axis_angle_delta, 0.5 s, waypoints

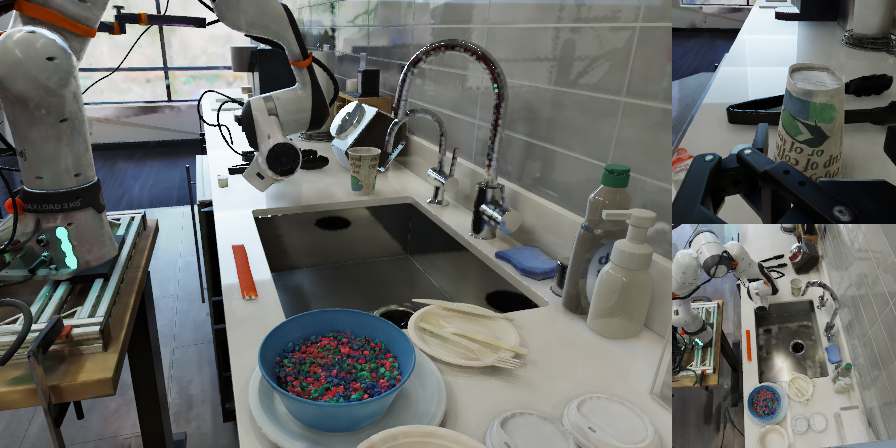R 391 400 91, 1 98 -20, 100 -1 0, 88. Camera 277 -892 403, 21 91 -37, 97 -22 0

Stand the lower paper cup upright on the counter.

position: 0.0 7.3 -1.9; rotation: -0.82 -0.20 0.54 0.6; gripper: 8.6
